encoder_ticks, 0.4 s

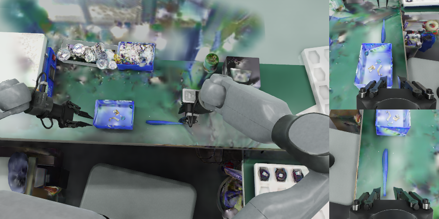R joints 41 55 -112 90 50 -10 -36, 457 -120 88, -3 30 -95, 97 23 4, 30. L joints 11 -18 53 -103 -33 11 38, 365 186 101, 12 -63 -77, -98 -19 0, 26. Camera 132 -136 1184, 30 7 -95, 23 -97 0
2510,2673,771,3073,2615,1934,1641,30,2175,1847,2655,879,1673,2178,2482,26

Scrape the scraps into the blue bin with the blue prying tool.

2510,2670,771,3074,2615,1935,1637,31,2173,1848,2654,877,1671,2178,2485,26
